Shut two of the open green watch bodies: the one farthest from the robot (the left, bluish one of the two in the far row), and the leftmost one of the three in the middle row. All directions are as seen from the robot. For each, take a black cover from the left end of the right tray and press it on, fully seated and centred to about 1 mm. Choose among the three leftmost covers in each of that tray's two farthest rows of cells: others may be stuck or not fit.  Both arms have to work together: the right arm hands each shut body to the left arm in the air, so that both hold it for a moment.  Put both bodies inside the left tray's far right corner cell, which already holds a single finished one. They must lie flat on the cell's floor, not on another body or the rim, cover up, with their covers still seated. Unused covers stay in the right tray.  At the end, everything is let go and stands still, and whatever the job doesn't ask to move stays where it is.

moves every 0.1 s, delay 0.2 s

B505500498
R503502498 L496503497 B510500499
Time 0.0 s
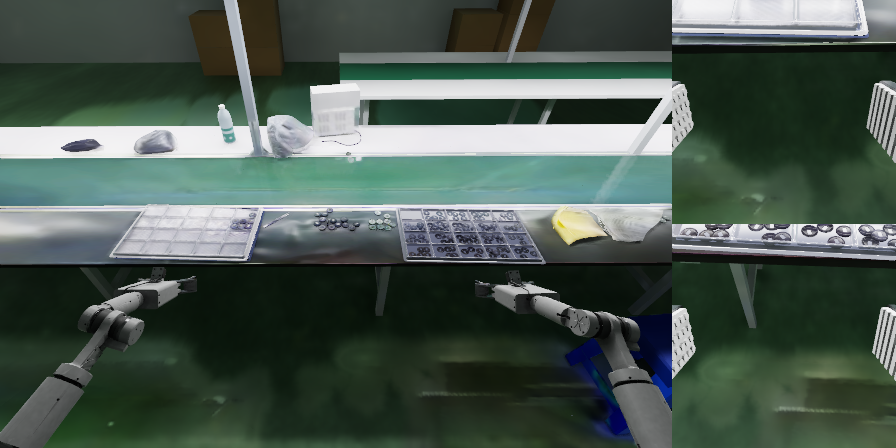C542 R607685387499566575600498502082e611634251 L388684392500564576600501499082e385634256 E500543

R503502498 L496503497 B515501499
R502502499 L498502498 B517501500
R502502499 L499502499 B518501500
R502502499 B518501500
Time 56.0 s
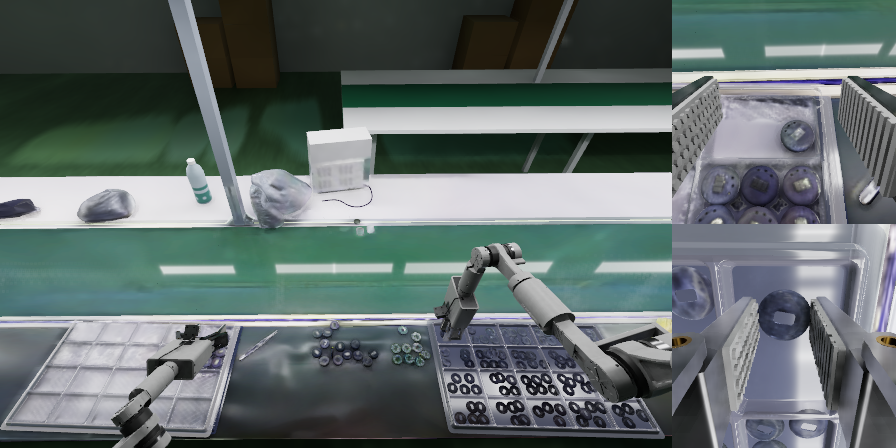C543 R578717365500600501501499600026e602621297 L416697359503562579600499497059e391631226 E500543

R500495499
R500495497
R500496495
R500498495
R500499495
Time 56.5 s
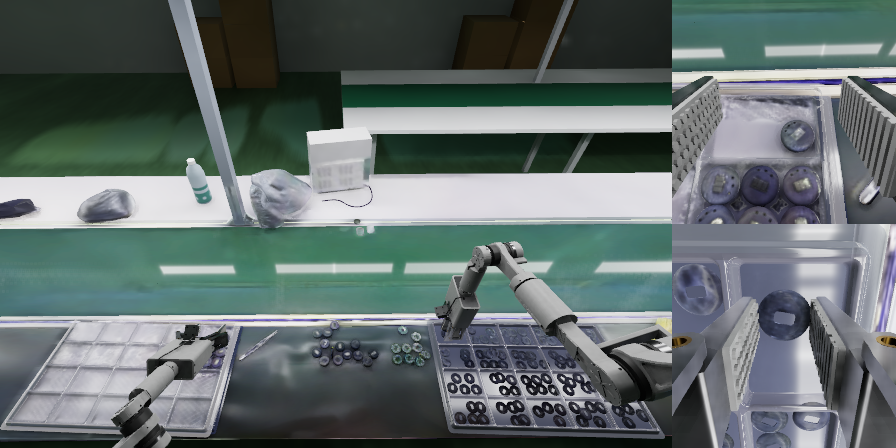C543 R578715364500600501501499600026e603622296 L416697359503562579600499497059e391631226 E500543

R500500495
R500501495
R500500497
R500500498
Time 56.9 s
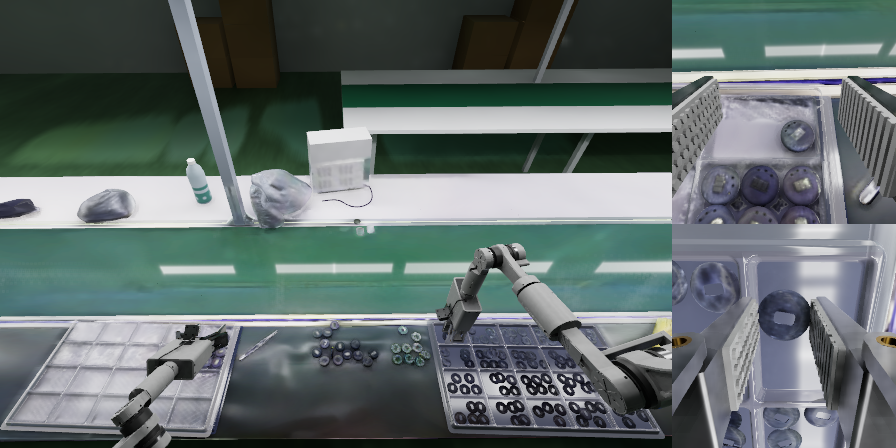C543 R578715362501600501501499600026e604623294 L416697359503562579600499497059e391631226 E500543

R499500497
R499500496
R500500496
R500500496
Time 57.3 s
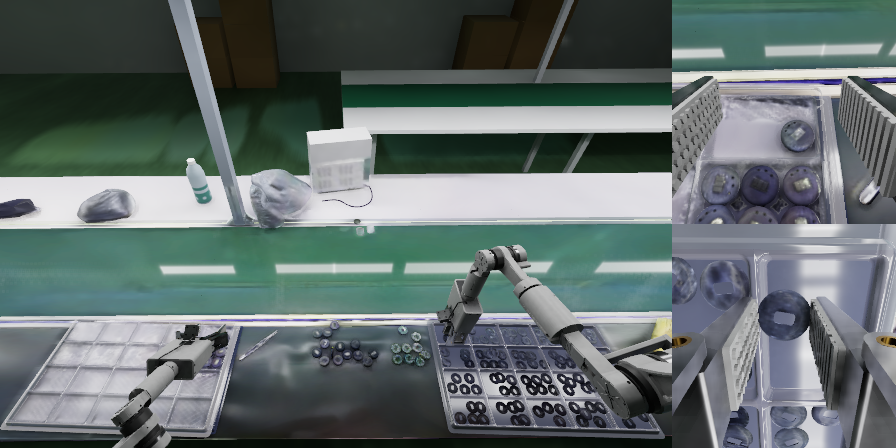C543 R578715361501600501502499600026e604623293 L416697359503562579600499497059e391631226 E500543

R500501496
R500501496
R500500496
R499500496
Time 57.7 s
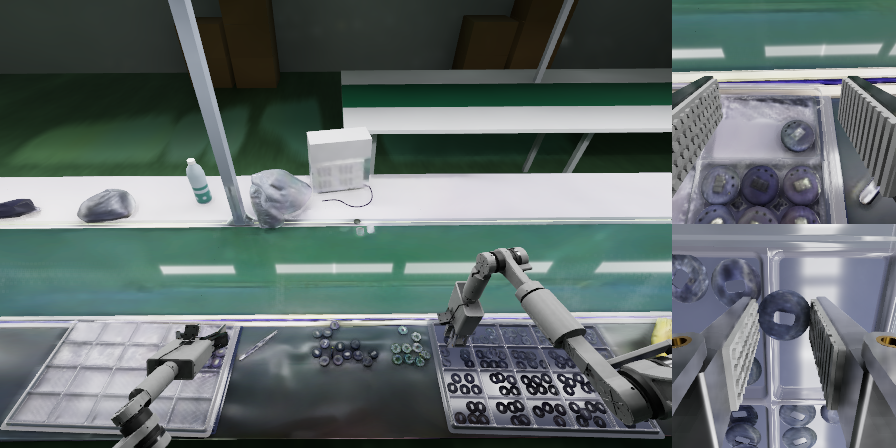C543 R579715359501600501502499600026e605624291 L416697359503562579600499497059e391631226 E500543

R499501497
hold
hold
hold
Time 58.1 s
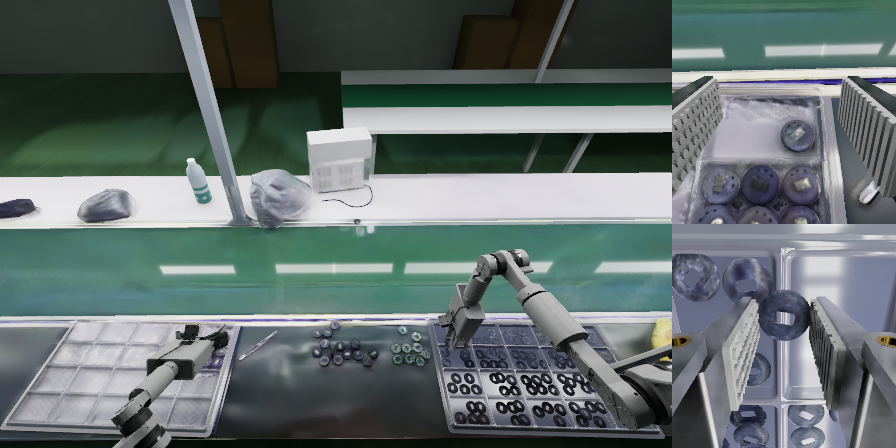C543 R579715358501600501502499600026e605625290 L416697359503562579600499497059e391631226 E500543

hold
R500502499
R500503499
R500503500
R500503500
R500504500
R500502500
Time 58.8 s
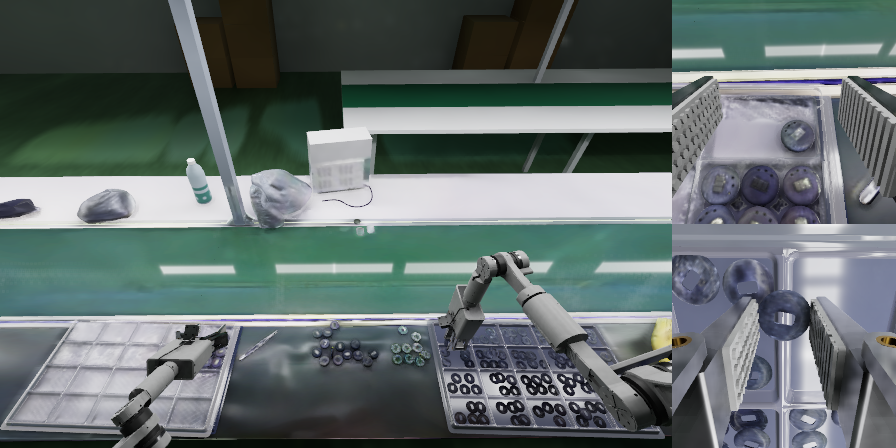C543 R578716358501600501502499600026e605625290 L416697359503562579600499497059e391631226 E500543

hold
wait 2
R499500500500500500495
R499500500500500500495
R500500500500500500495
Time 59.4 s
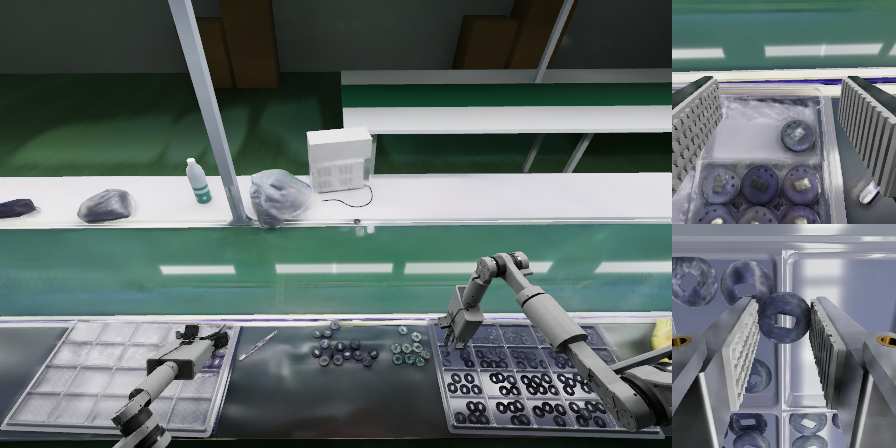C543 R578717358500600501502499600026e605625290 L416697359503562579600499497059e391631226 E500543

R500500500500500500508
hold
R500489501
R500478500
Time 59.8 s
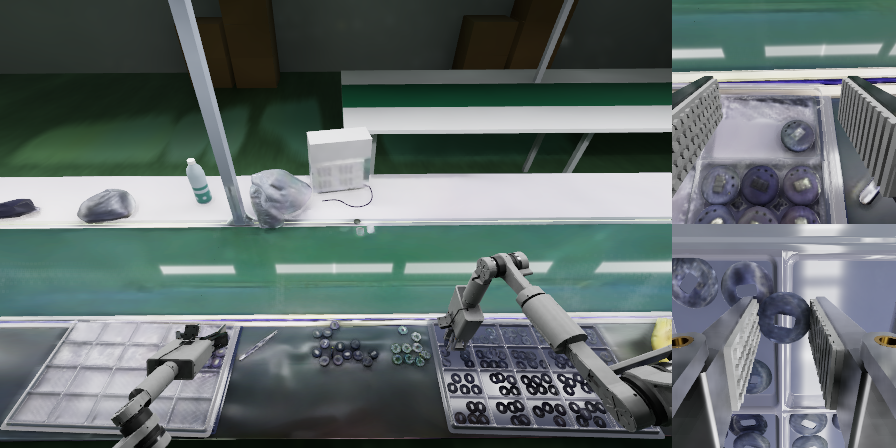C543 R578717358500600501502499600025e605625290 L416697359503562579600499497059e391631226 E500543

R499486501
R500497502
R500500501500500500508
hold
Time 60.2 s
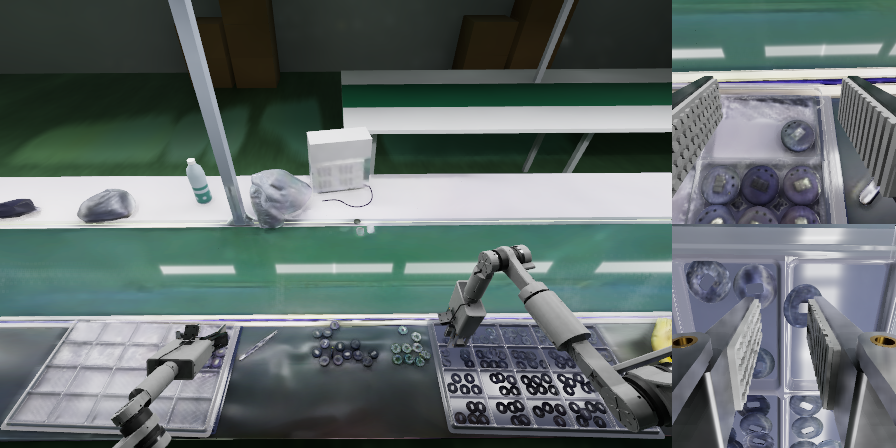C543 R577712357500600501501499600024e606625289 L416697359503562579600499497059e391631226 E500543

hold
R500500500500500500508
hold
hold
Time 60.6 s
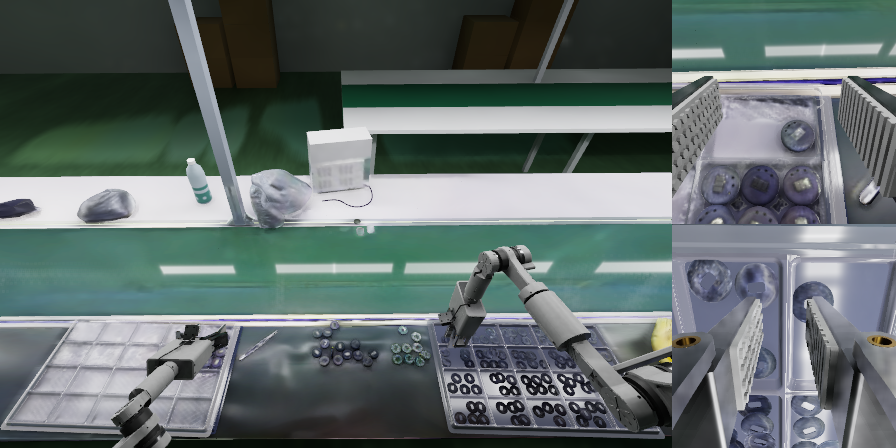C543 R578712357500600501501499600022e606625290 L416697359503562579600499497059e391631226 E500543

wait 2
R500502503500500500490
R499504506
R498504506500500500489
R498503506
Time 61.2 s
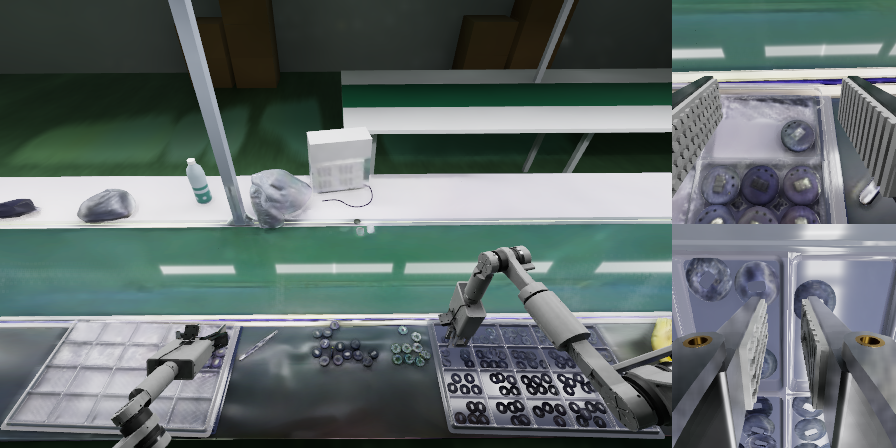C543 R578713358500600500502500600009e606625290 L416697359503562579600499497059e391631226 E500543

R498503505
R499503505
R499503504
R499502504
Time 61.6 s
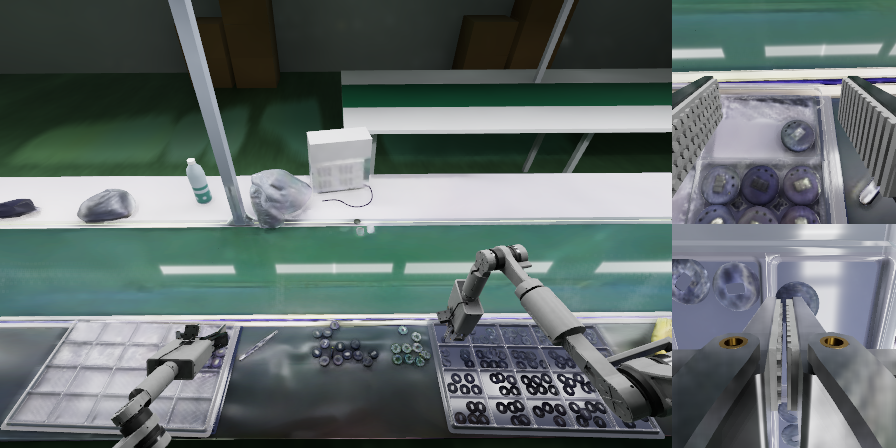C543 R578714360501600500502500600002e605624292 L416697359503562579600499497059e391631226 E500543

R499502504
R499502503
R499503501
R499504500
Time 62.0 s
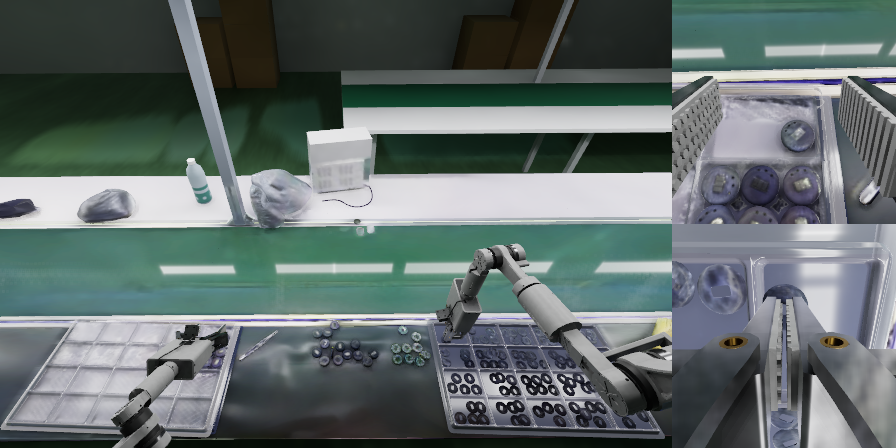C543 R578715362501600500502500600002e604623294 L416697359503562579600499497059e391631226 E500543

R499504500
R499504500
R500504500
R500504500
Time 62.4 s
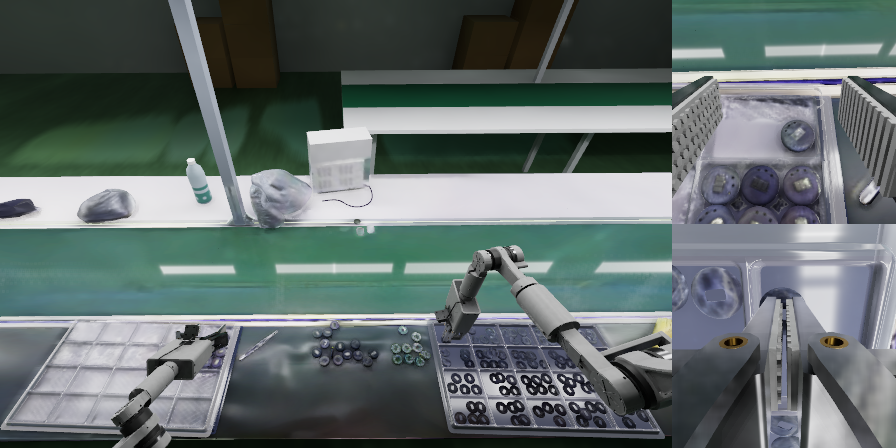C543 R578717362501600500502500600002e603623294 L416697359503562579600499497059e391631226 E500543

R499504500
R499503500
hold
hold
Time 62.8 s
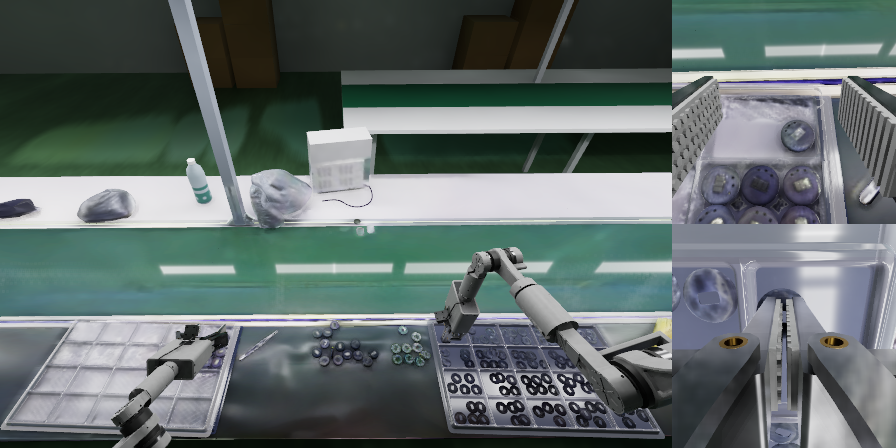C543 R577718363500600501502499600002e603623294 L416697359503562579600499497059e391631226 E500543

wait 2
R500501502
R500501504
R499500507
R500500508
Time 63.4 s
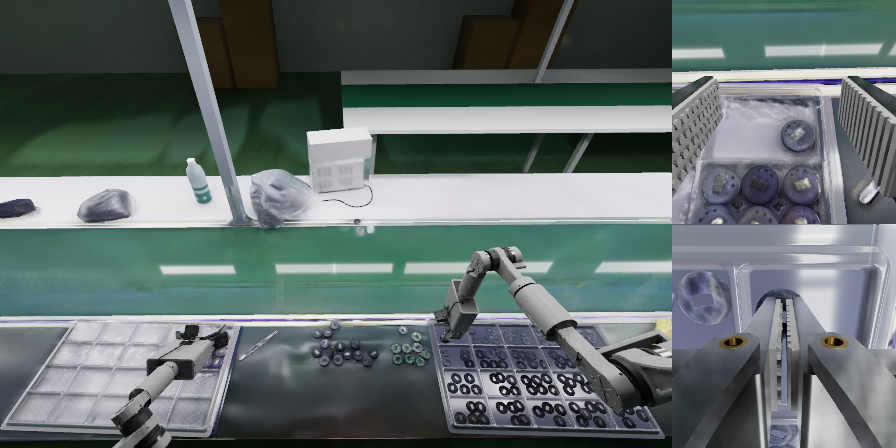C543 R577718364500600501502499600002e602622296 L416697359503562579600499497059e391631226 E500543

R500500507
R500499504
hold
R500496500
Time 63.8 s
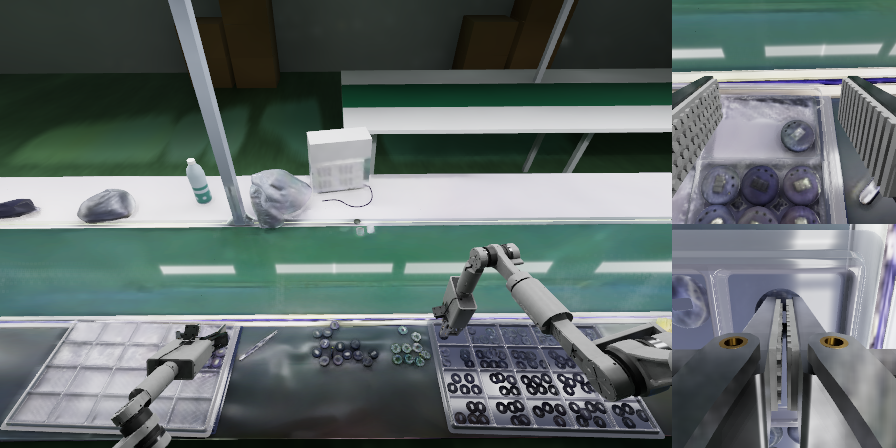C543 R577718366500600501502499600002e601621298 L416697359503562579600499497059e391631226 E500543

R500493500
R504492500500500500532
R508491499500500500532
R505497499500500500522
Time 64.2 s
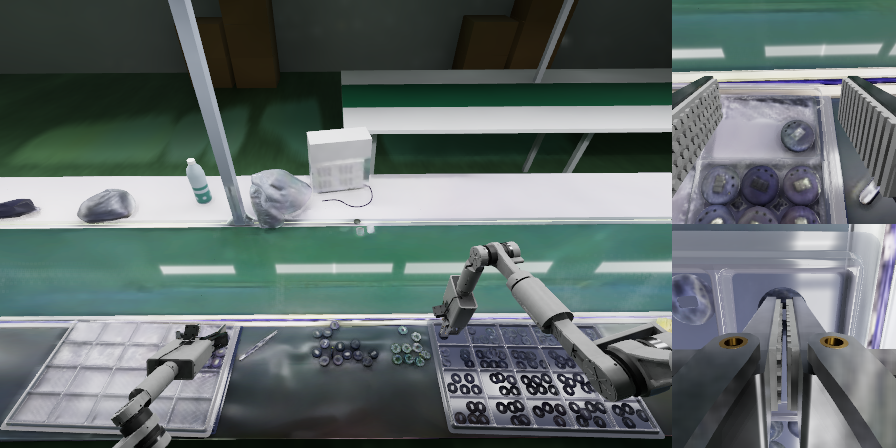C543 R578716365500600500501500600011e602621297 L415697359503562579600499497059e391631226 E500543

R501503500500500500505
R499504501
R498503501
hold
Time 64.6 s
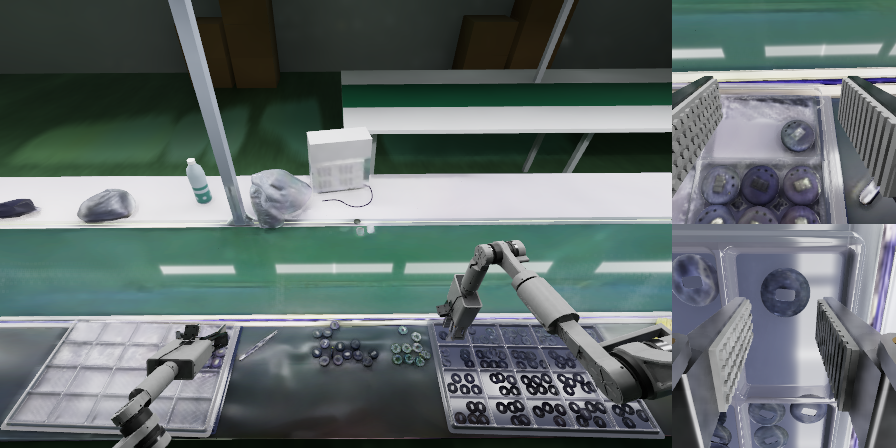C543 R579716365501600500502500600033e603621297 L416697359503562579600499497059e391631226 E500543

hold
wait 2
R498500500
R497501500
R496502501
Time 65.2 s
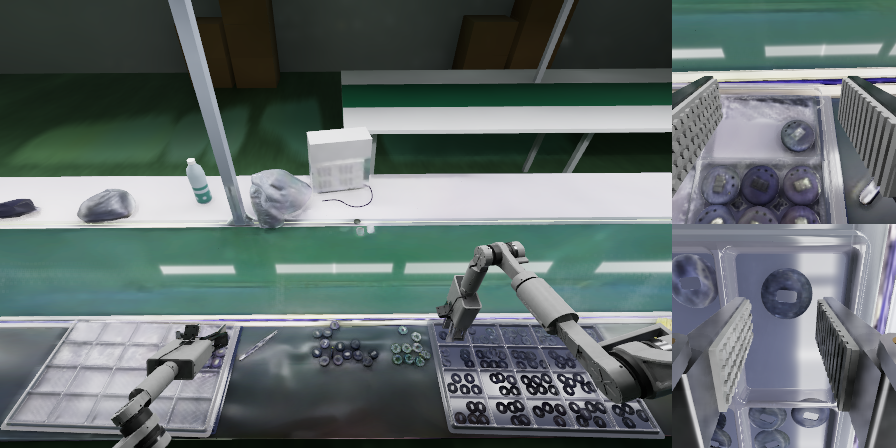C543 R579716365500600500502500600033e603621297 L416697359503562579600499497059e391631226 E500543

R496502501
R496501500
R498502500
R499504501
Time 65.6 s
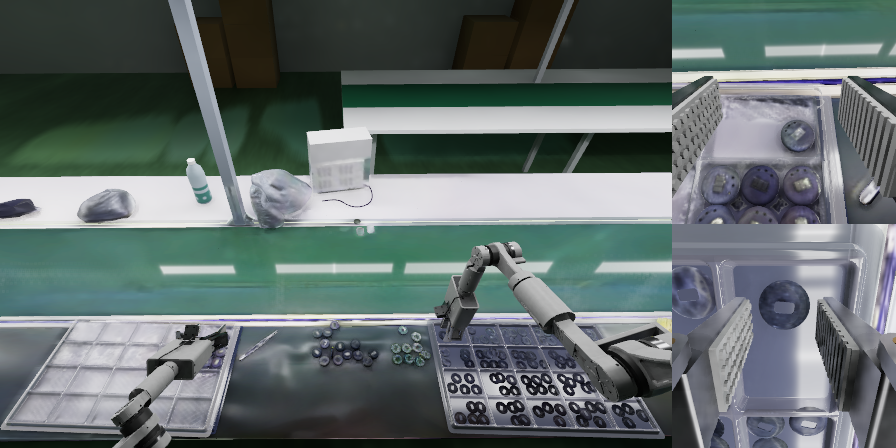C543 R577717365500600500502500600033e602621298 L416697359503562579600499497059e391631226 E500543

R500503500
R500502500
R500504500
R500505500
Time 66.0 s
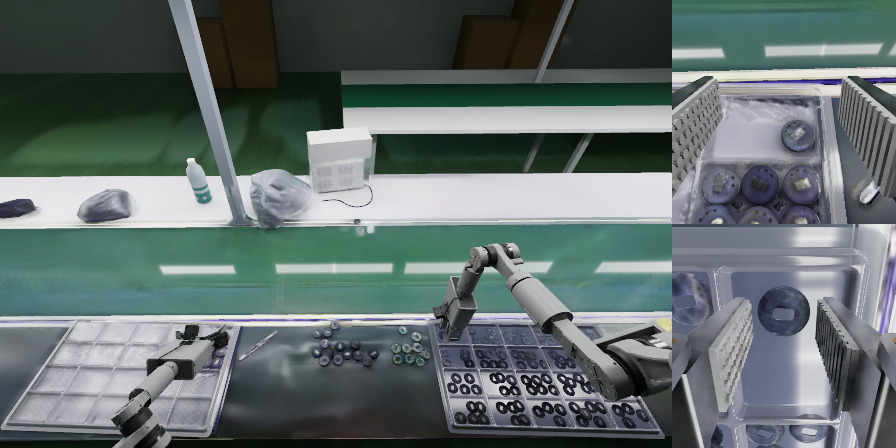C543 R577718365500600500502500600033e601621298 L416697359503562579600499497059e391631226 E500543

R500502500
hold
hold
hold
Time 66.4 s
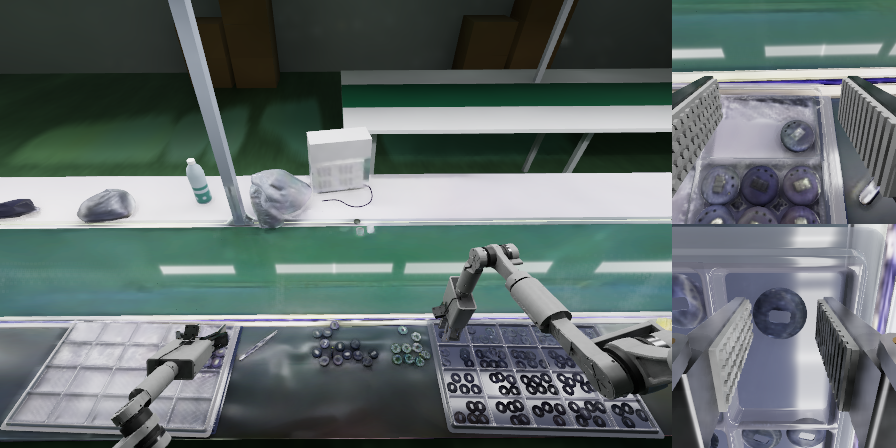C543 R577719366500600501502499600033e601620298 L416697359503562579600499497059e391631226 E500543

hold
hold
R499501500
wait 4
R500500500500500500493
R500500500500500500493
R499500500500500500494
R501501499
hold
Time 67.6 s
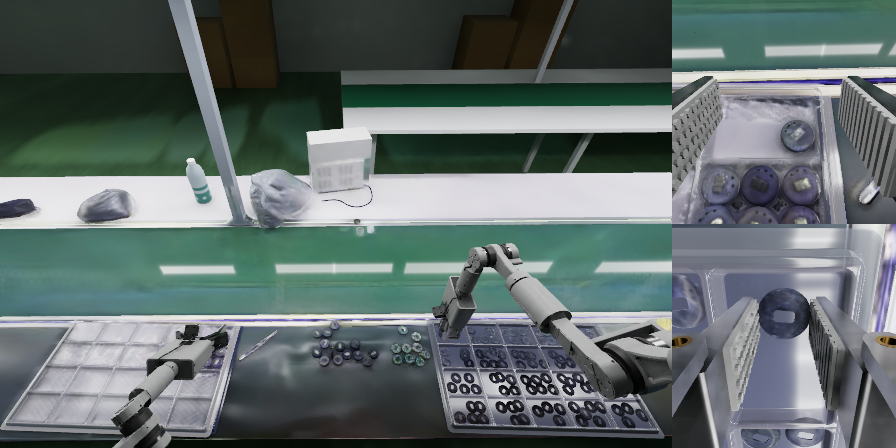C543 R577719366500600501502499600025e601620298 L416697359503562579600499497059e391631226 E500543

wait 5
R499501500500500500509
R499501500500500500509
R500500500500500500507
hold
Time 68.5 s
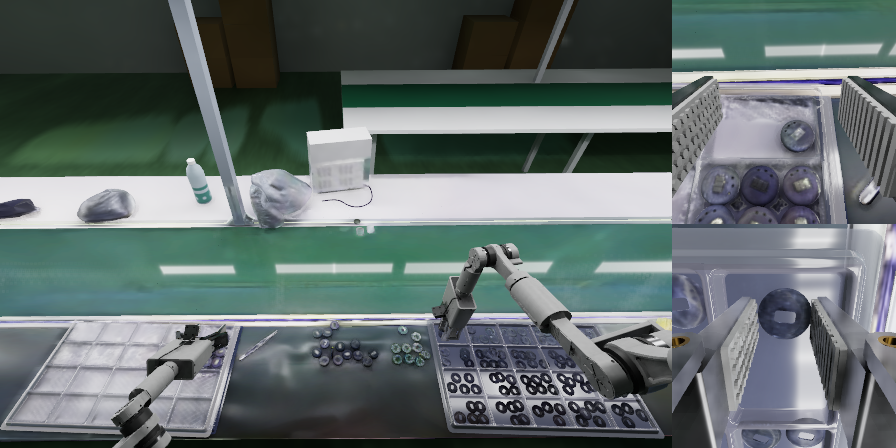C543 R577719366500600501502499600029e601620298 L416697359503562579600499497059e391631226 E500543

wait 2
R500500500500500500494
R500500500500500500494
R499500500500500500495
hold
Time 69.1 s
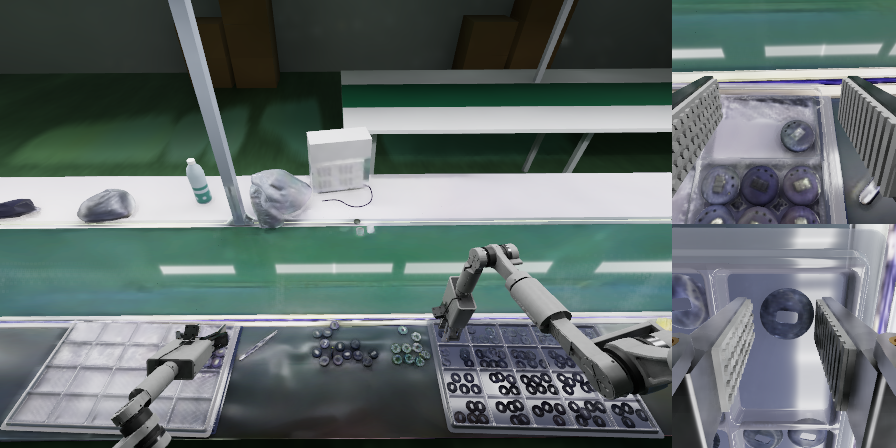C543 R577719366500600501502499600027e601620298 L416697359503562579600499497059e391631226 E500543

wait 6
R500500500500500500508
R500500500500500500508
R500500500500500500506
hold
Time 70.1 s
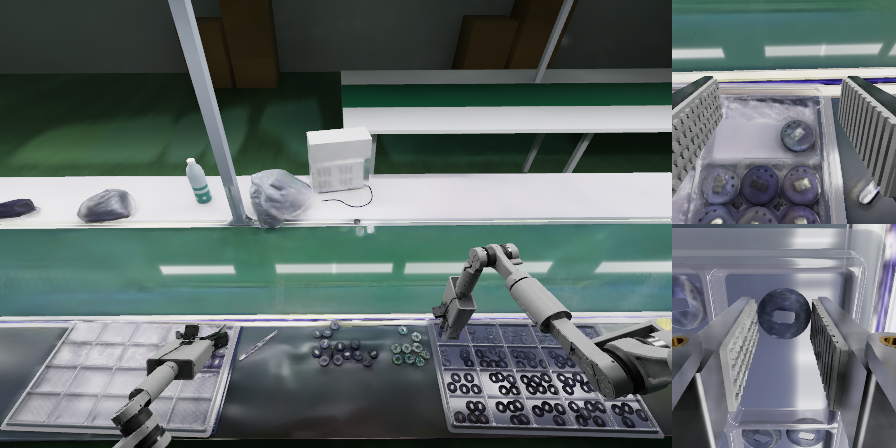C543 R577719366500600501502499600031e601620298 L416697359503562579600499497059e391631226 E500543

hold
hold
R500501501
hold
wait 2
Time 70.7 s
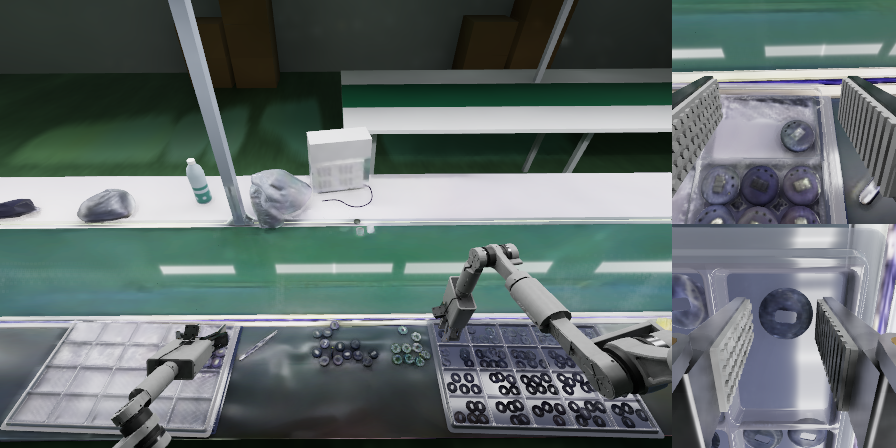C543 R577719366500600500502500600032e601620298 L416697359503562579600499497059e391631226 E500543

hold
hold
R499500500500500500494
R500500500500500500494
R500500500500500500495
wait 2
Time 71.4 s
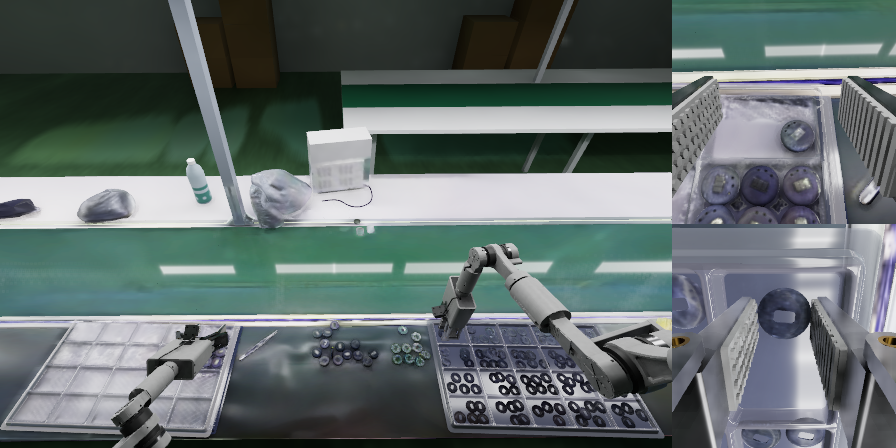C543 R577719366500600501502499600027e601620298 L416697359503562579600499497059e391631226 E500543

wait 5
R500501500500500500507
R500501500500499500507
R500500500500499500507
hold
hold
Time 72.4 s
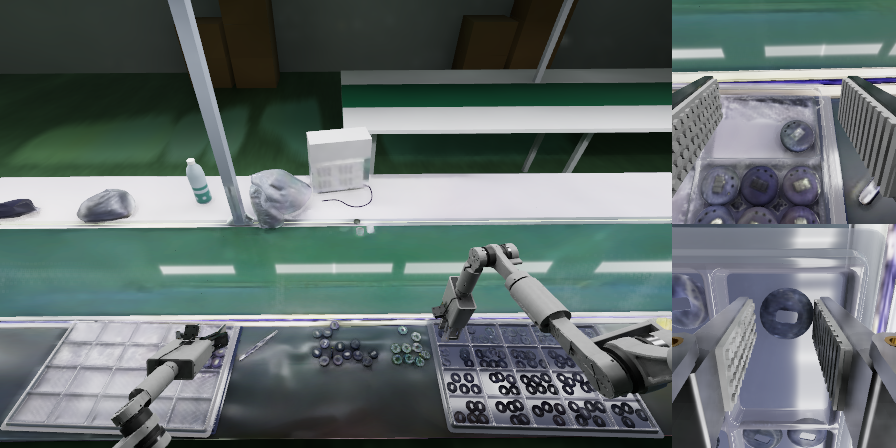C543 R577719366500600500502500600031e601620298 L416697360503562579600499497059e391631226 E500543

hold
R500500500
R500499500
hold
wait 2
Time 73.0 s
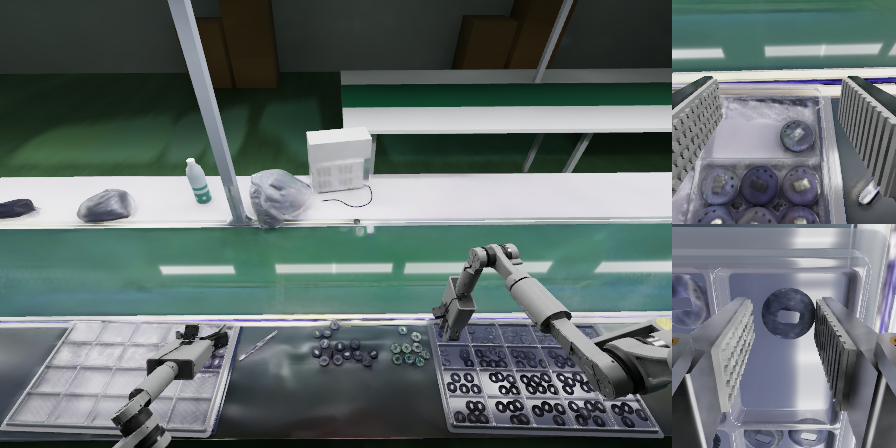C543 R577719366500600500502500600032e601620298 L415697359503562579600499497059e391631226 E500543

hold
R499500501500500500494
R500500500500500500494
R500499501500500500495
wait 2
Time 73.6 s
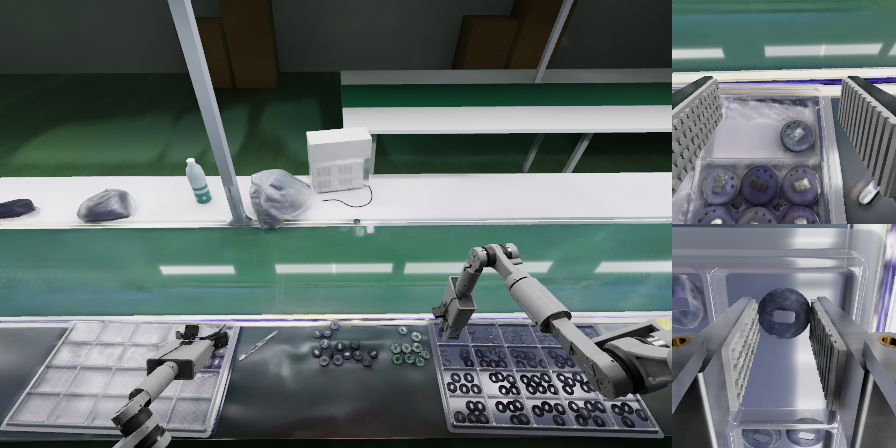C543 R577719366500600501502499600026e601620298 L416697359503562579600499497059e391631226 E500543

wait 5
R500497499
R500494499
R500496500
hold
hold
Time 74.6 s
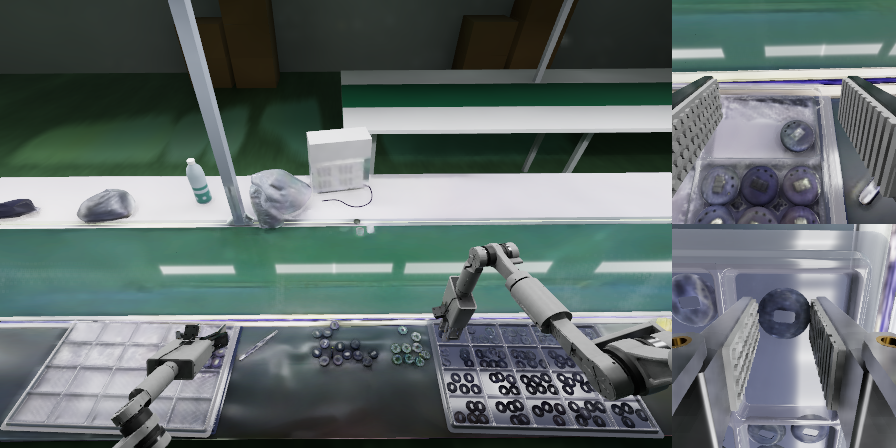C543 R577717365500600500501500600026e601621298 L416697359503562579600499497059e391631226 E500543

hold
R499498500
R499495500
R500495498
R500495495
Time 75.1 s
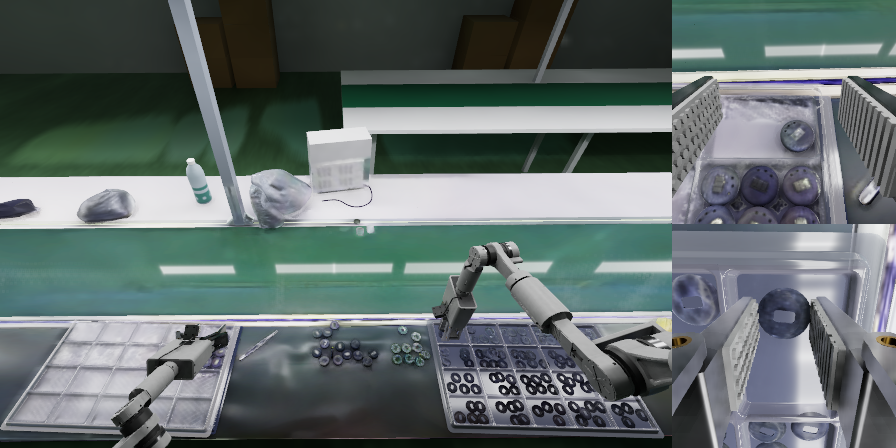C543 R577716365500600500501500600026e601621297 L416697359503562579600499497059e391631226 E500543

R500498493
R499500494
R499500493
R500500496
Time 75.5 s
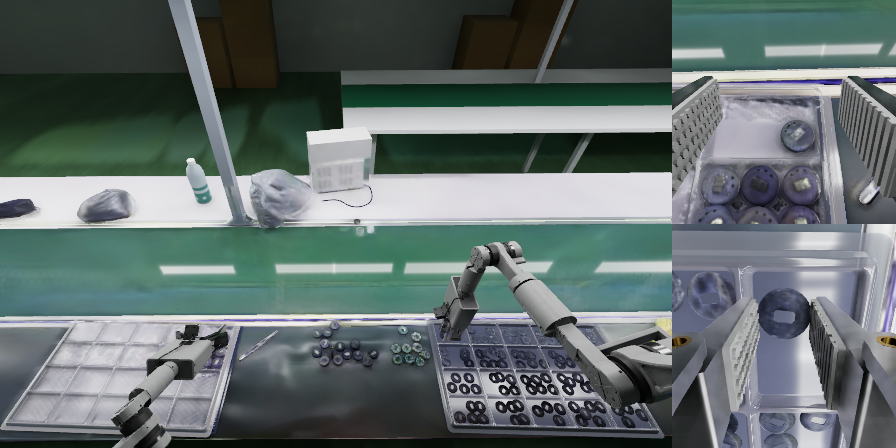C543 R577715363500600500501500600026e603622296 L415697359503562579600499497059e391631226 E500543

R500501497
R500500496
R500500495
R499500496
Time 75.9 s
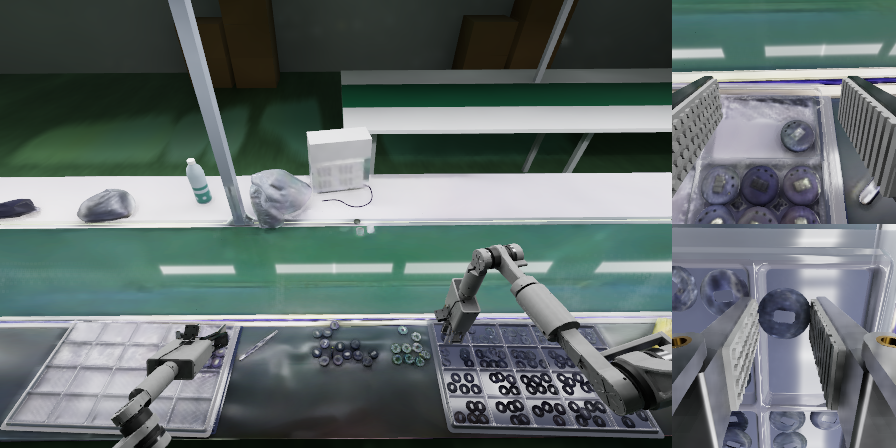C543 R577715361501600500501500600026e603623294 L415697359503562579600499497059e391631226 E500543

R499500497
R500500496
R500501496
R500501496
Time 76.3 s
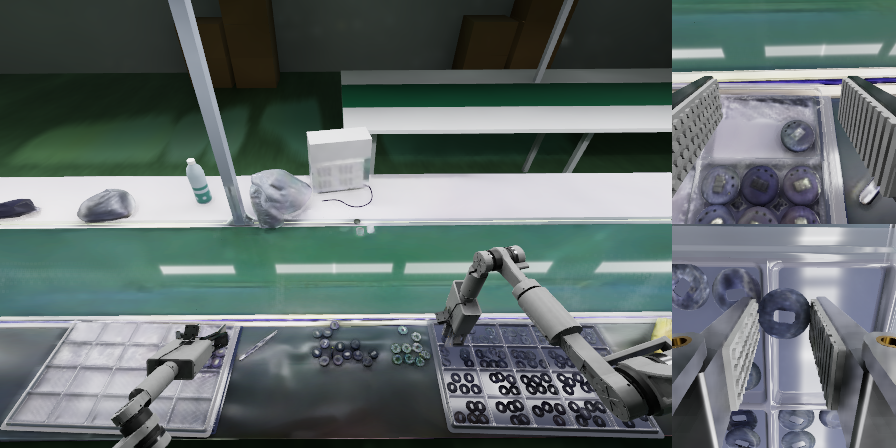C543 R577715359501600500501500600026e604624292 L415697359503562579600499497059e391631226 E500543

R500501496
R499502498
R499503499
R500503499
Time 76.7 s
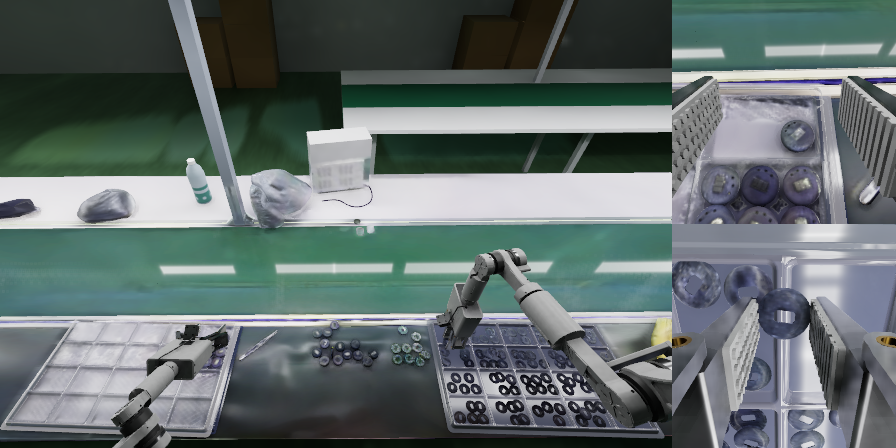C543 R577715358501600500501500600026e605624291 L415697359503562579600499497059e391631226 E500543

R500503500
R499504500
R499502500
hold
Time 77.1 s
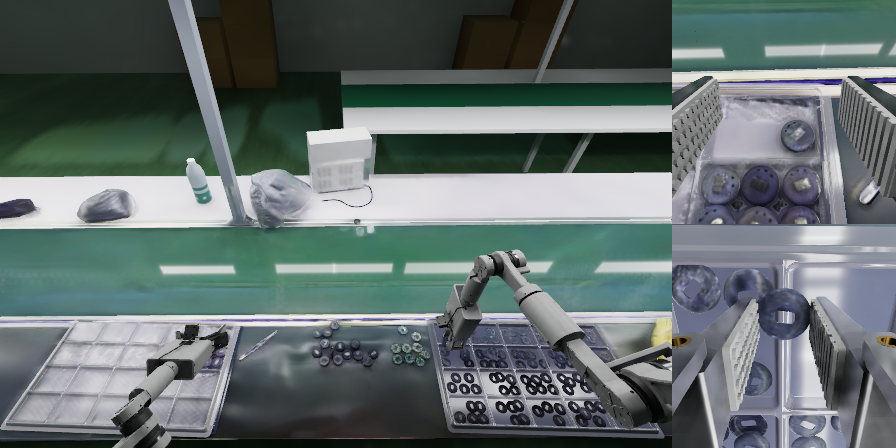C543 R577717358500600500502500600026e604625290 L415697359503562579600499497059e391631226 E500543

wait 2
R499498500
R500497500
R499496500
R499495501
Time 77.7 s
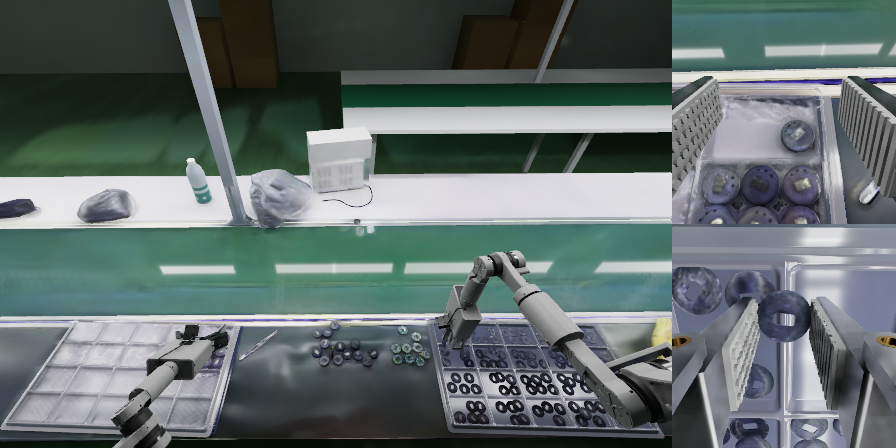C543 R577717358500600500501500600026e604625290 L415697359503562579600499497059e391631226 E500543

R496496502500503500500
R494497503500506500500
R490499504500508500500
R487500505501509500500
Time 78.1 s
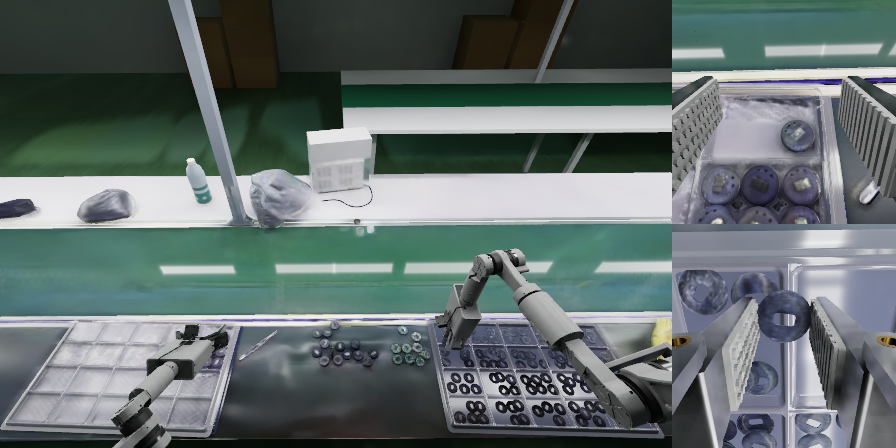C543 R576715358501600500506500600026e603625291 L415697359503562579600499497060e391631226 E500543

R489500504500507501500
R489500504500507501500
R487500505500510500500
R489500504500508500500
